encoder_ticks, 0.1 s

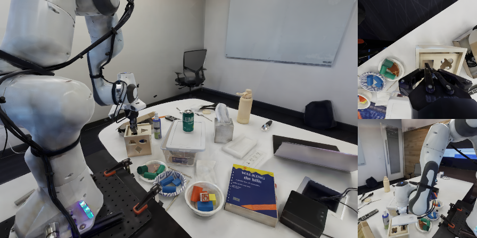R joints 35 32 4 -133 -9 165 82, 389 325 133, 0 0 -100, 59 81 1, 0. Camera -20 -459 646, 62 64 -45, 71 -70 -2
2444,2410,2089,532,1941,3924,2982,0

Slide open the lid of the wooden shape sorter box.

2389,2407,2103,558,1946,3890,2926,0
